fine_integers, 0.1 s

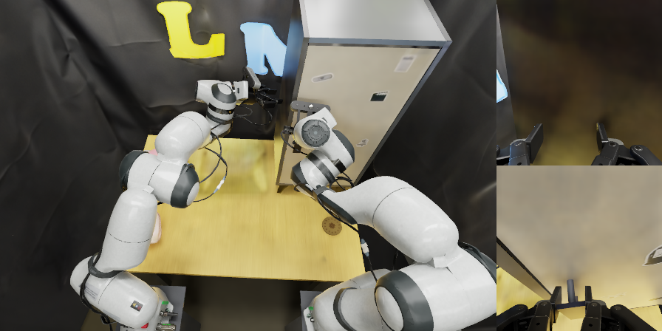R 552 -205 555, 64 -7 -76, -13 -99 -2, 31. L 779 -129 506, 30 -90 -33, -93 -35 11, 64. Camera -132 -26 1382, 54 1 -84, 3 -100 1
55171,-20460,55455,29209,-1975,10712,3059,77902,-12906,50585,17709,-11208,11532,6389

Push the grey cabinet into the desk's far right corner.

55395,-20275,55453,29210,-1975,10711,5541,77823,-12181,50584,17724,-11180,11506,6312
